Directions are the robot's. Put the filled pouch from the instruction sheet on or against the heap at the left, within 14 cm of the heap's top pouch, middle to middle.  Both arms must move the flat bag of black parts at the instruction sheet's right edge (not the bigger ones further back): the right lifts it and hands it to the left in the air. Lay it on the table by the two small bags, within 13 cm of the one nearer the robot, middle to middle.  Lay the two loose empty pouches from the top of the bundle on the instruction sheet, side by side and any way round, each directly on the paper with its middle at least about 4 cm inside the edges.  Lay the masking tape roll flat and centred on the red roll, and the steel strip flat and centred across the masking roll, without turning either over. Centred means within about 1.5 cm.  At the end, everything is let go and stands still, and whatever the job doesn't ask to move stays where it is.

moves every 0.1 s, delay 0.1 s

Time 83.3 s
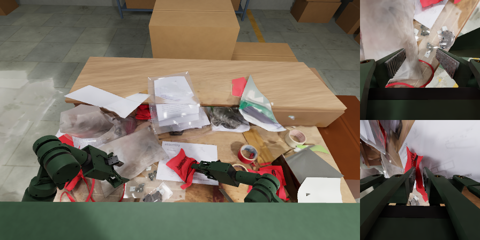C554 R516699323441571539561571463016e606638224 L441680310526596514548500412068e397641242 E500554

R501504499500500501525
R501501500500500500519
hold
hold
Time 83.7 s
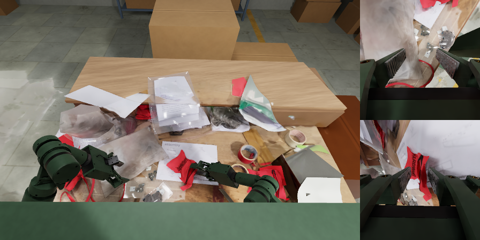C554 R516701323441570539560571463039e607638223 L441680310526596514548500412068e397641242 E500554

hold
R508491495
R515482490
R525480489499499495500
R534480490498497490500
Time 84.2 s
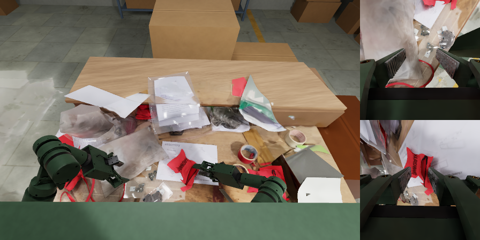C554 R521696320442572539561570463039e610638222 L441680310526596514548500412068e397641242 E500554

R533486497497495486500
R530494503496495484500
R528495507497495484500
R529495506497494483500
